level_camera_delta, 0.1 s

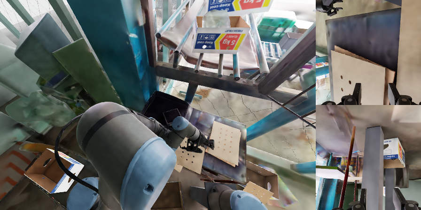R 681 1011 -259, -80 46 39, -40 8 -91, 40. L 293 738 173, 66 72 -23, -67 69 27, 41. Camera 778, -3 83 56, 100 4 0

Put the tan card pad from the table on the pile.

R560539520481519504501 L487468502504503500499
